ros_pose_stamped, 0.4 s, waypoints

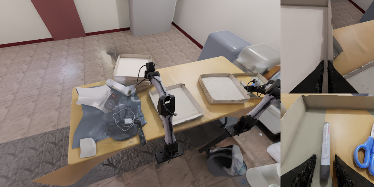R 328 -759 16, 77 -16 -62, -21 -98 0, 40. L 624 241 224, 74 -28 -62, -35 -94 0, 10. Camera -122 567 950, 60 -18 -78, -30 -95 0
right_pose: {position: {x: 0.3283, y: -0.7590, z: 0.0158}, orientation: {x: 0.895, y: -0.097, z: 0.432, w: 0.044}}
right_gripper: {position: 0.0403}
left_pose: {position: {x: 0.6238, y: 0.2412, z: 0.2237}, orientation: {x: 0.885, y: -0.158, z: 0.430, w: 0.079}}
left_gripper: {position: 0.0100}

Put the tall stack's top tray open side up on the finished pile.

right_pose: {position: {x: 0.3048, y: -0.7505, z: 0.0804}, orientation: {x: 0.898, y: -0.098, z: 0.428, w: 0.043}}
right_gripper: {position: 0.0520}
left_pose: {position: {x: 0.6239, y: 0.2412, z: 0.2236}, orientation: {x: 0.885, y: -0.159, z: 0.430, w: 0.078}}
left_gripper: {position: 0.0000}
